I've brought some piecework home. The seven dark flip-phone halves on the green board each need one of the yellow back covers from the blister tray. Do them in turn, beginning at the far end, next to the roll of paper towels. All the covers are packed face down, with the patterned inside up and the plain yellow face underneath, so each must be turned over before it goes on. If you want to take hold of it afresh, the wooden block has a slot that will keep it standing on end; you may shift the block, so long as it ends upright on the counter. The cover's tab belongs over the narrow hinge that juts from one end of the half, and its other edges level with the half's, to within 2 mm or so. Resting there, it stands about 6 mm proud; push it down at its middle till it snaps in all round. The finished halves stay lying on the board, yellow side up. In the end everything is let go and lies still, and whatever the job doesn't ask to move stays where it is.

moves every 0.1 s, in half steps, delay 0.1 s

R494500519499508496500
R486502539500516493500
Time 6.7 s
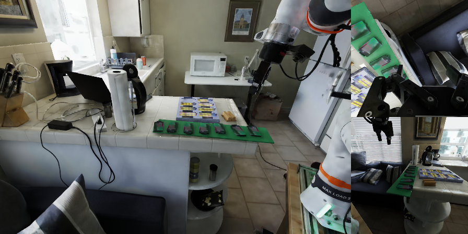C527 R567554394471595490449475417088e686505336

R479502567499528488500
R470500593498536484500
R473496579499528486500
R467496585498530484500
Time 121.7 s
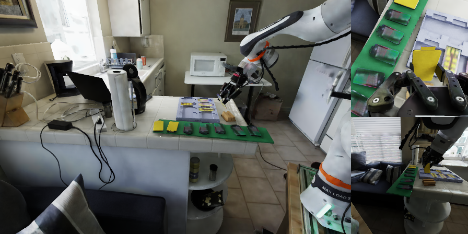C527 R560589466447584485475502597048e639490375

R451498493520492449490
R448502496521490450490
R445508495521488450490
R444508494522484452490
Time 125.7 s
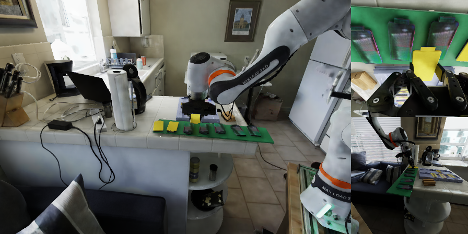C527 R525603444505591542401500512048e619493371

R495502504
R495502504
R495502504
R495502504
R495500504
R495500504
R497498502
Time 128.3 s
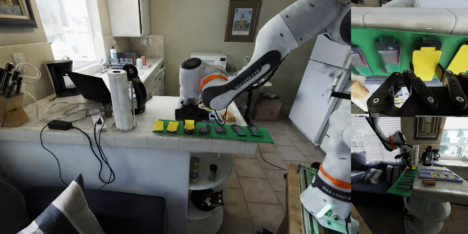C527 R517608438505592539400501510048e613495372

R493510487496506505490
R495506489498506504490
R495504489498506504490
R495502489498506504490
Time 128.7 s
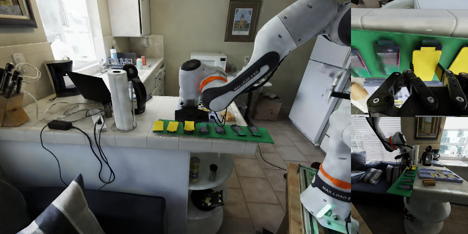C527 R517609438505592539400501510048e612496372

R495502489498506504490
R496502491498506504490
R498502494
hold
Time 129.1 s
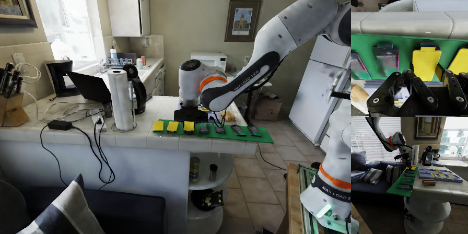C527 R517609437505592538401500512048e612496372

hold
hold
hold
hold
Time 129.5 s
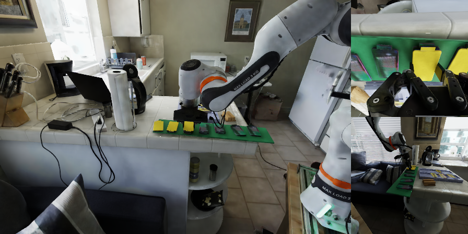C527 R516609436504592538401499513048e612496372

hold
hold
hold
R500500500499498498515
R500500500499498498515
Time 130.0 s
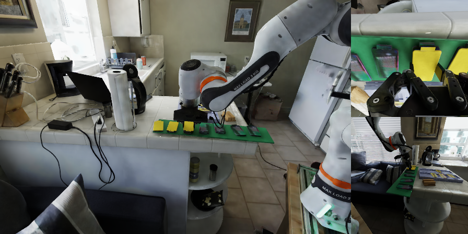C527 R516609437504593538401499513048e612496372

R500500500500498500515
R501500502500498500508
hold
hold
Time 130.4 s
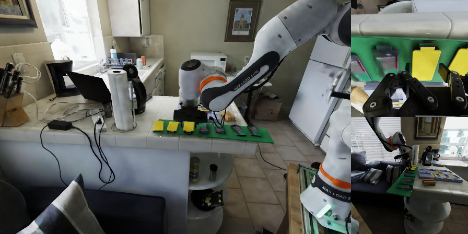C527 R516610436504593538401499513063e612496372

hold
hold
hold
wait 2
R502494499497500500500
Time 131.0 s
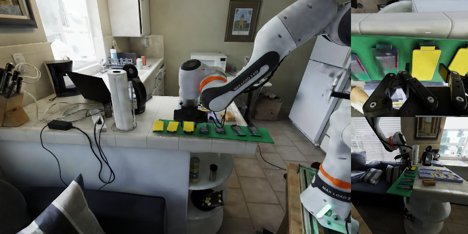C527 R516609437504593538401499512063e612496372

R502488499493500500500
R502484499491500501500
R500478500481500501500
R497472500475500503500
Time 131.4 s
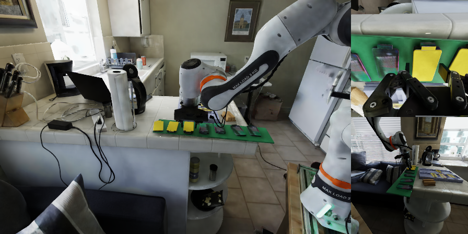C527 R517610436504594534401500512063e612496373

R497472500475500503500
R498470501471502501500
R500472500466502500500
R499476498458500500460
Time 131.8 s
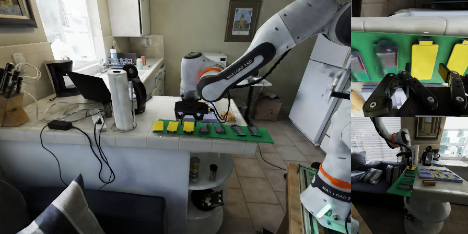C527 R516607437501598521401498512063e613496374

R494482499457500502460
R493492500470500499460
R490500500483500497460
R488508494492498496460
